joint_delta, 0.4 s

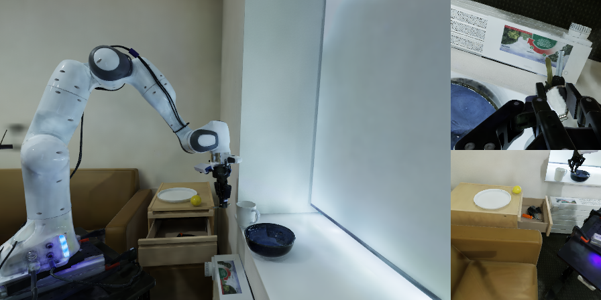R joints -11 21 -18 -120 -2 142 2, 503 -304 365, -4 -12 -99, 50 86 -13, 28. Camera -205 -846 709, 79 60 -13, 60 -80 1

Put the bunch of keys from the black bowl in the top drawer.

R543459507453488514577472
